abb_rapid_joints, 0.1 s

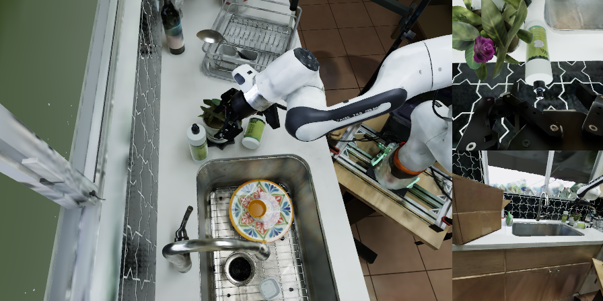R joints -34 6 -18 -112 13 157 -13, 454 -570 464, 43 -46 -78, 74 67 1, 88. Camera 796 -246 1219, -35 -29 -89, -64 77 0
MoveAbsJ [-34.2,6.1,-17.8,-112.0,12.8,156.7,-12.7], vmax, fine, tool0;
g_MoveTo 87.6;

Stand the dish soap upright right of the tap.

MoveAbsJ [-36.5,16.6,-17.2,-99.8,18.0,149.1,-18.2], vmax, fine, tool0;
g_MoveTo 87.8;
